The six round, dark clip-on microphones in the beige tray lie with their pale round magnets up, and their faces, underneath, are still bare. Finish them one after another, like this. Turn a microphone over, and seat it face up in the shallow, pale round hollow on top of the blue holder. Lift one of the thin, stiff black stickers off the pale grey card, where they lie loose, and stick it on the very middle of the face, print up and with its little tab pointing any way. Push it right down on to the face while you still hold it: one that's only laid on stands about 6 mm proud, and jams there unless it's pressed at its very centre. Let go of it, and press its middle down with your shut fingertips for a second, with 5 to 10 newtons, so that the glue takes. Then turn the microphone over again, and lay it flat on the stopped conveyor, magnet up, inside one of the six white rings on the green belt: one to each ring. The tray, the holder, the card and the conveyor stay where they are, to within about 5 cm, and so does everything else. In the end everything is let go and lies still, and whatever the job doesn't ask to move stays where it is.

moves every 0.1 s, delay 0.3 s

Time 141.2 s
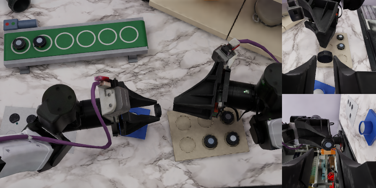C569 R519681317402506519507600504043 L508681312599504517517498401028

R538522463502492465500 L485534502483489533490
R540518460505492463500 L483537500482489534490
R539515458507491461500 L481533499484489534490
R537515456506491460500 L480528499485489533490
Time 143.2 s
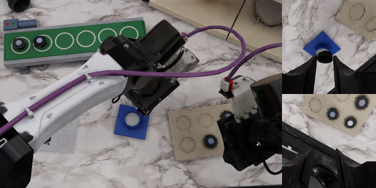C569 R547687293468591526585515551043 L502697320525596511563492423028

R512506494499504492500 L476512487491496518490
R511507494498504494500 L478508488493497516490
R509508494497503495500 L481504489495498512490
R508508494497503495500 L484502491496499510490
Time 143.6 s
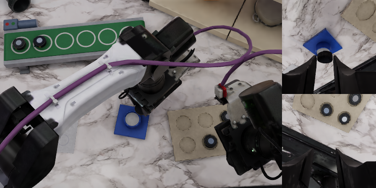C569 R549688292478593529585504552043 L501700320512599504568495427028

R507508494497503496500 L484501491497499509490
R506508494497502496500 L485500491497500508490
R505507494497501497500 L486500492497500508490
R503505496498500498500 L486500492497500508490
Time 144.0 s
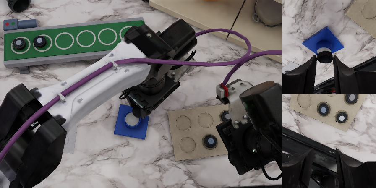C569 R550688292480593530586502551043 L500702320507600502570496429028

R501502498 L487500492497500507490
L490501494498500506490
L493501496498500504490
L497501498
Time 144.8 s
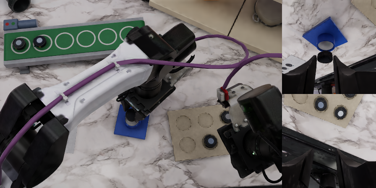C569 R552689290484595528587500549043 L496702317499600499570500429028

hold
L502503501
L502506501
L502508501
L502511501
L501513501
L501512500
L499513498
L497513497
L496512496
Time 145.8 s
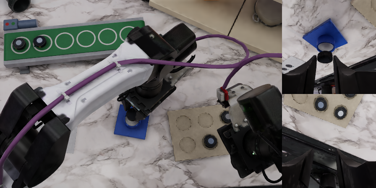C569 R552689290484595528587500549043 L497703318500600499570500429028

L497510497
L498508497
L498508498
L498507497
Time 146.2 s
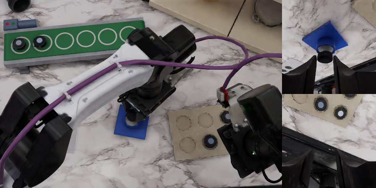C569 R552689290484595528587500549043 L497704318500600499570500429028

L498506497
L499503499
hold
hold
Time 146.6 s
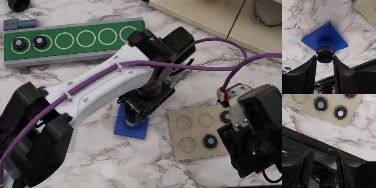C569 R552689290484595528587500549043 L496706317499600499570500429028

hold
hold
hold
L500502500500500499514
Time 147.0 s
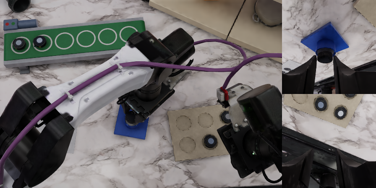C569 R552689290484595528587500549043 L496706317499600499570500429028

L501505500500500499508
L501505500500500500508
L502502501
L501494501
L500487501
L494478501501497499500
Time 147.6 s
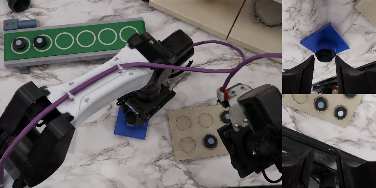C569 R552689290484595528587500549043 L496707317499600498570500429036

L488469502501494499500
L475469504501489499500
L462470506502484498500
L453474507503481498500
L449484505502479498500
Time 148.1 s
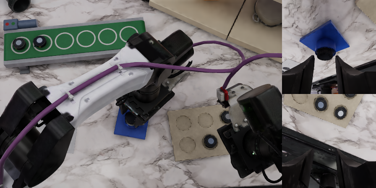C569 R552689290484595528587500549043 L495706316498600497571500430036

L454492506503480497500
L457498506503481497500
L459501508504481497500
L460501509505481497500
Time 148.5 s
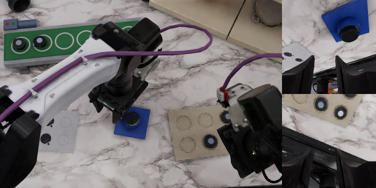C569 R552689290484595528587500549043 L480702316497600496583500444036

L460502509505481497500
L460503510505481497500
L463503510505482497500
L468503510505484497500
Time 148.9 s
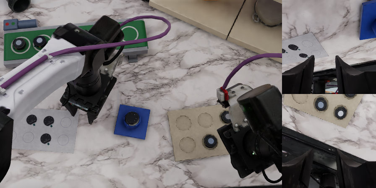C569 R552689290484595528587500549043 L465705316498600495592500461036

L476501508505488498500
L481500508505491498500
L485499507505492498500
L487499507504493498500
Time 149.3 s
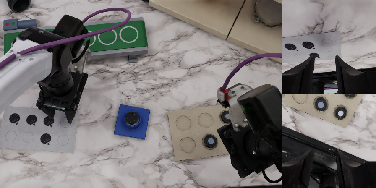C569 R552689290484595528587500549043 L453708317498600495598501479036

L488498506504494498500
L490497506504495498500
L494496505504496498500
L495496505504497498500
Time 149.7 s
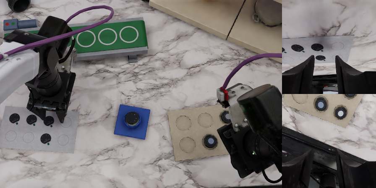C569 R552689290484595528587500549043 L448710317499600496599500485036

L495497505504498498500
L494499504503499499500
L495498504503499499500
L497496504503500499500
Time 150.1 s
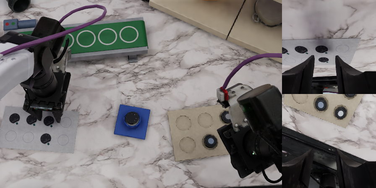C569 R552689290484595528587500549043 L446712318499600497599500489036

L498495504503500499500
L498495504503500499500
L498494503
L498494503
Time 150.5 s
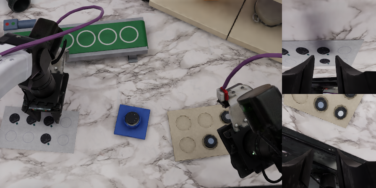C569 R552689290484595528587500549043 L445713318499600497600500490036

L498494502
L498495503
L499497501
hold
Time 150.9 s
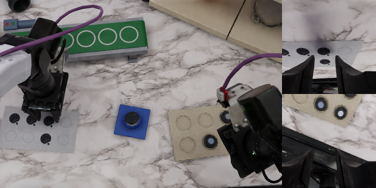C569 R552689290484595528587500549043 L445712318500600498600500491036

hold
hold
L500504500
L500507500
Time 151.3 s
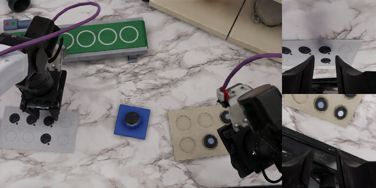C569 R552689290484595528587500549043 L444711319500600500600500491036

L500508500
L500509501
L501509501
L501508501
